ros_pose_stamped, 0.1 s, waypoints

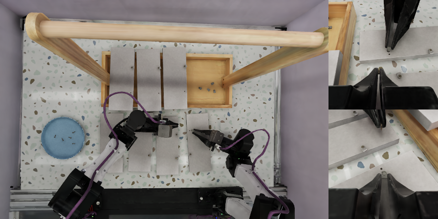R 284 -199 35, 40 88 -24, 91 -42 -2, 9. L 318 -110 69, -7 -98 -19, -100 7 2, 5. Camera 378 -20 900, 1 -6 -100, -2 -100 5
right_pose: {position: {x: 0.2843, y: -0.1994, z: 0.0347}, orientation: {x: -0.667, y: -0.420, z: -0.513, w: 0.341}}
right_gripper: {position: 0.0091}
left_pose: {position: {x: 0.3177, y: -0.1100, z: 0.0691}, orientation: {x: 0.532, y: -0.559, z: 0.428, w: 0.471}}
left_gripper: {position: 0.0047}

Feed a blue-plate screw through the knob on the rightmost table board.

right_pose: {position: {x: 0.2857, y: -0.1986, z: 0.0445}, orientation: {x: -0.659, y: -0.421, z: -0.519, w: 0.345}}
right_gripper: {position: 0.0034}
left_pose: {position: {x: 0.3182, y: -0.1093, z: 0.0697}, orientation: {x: 0.532, y: -0.560, z: 0.425, w: 0.471}}
left_gripper: {position: 0.0000}
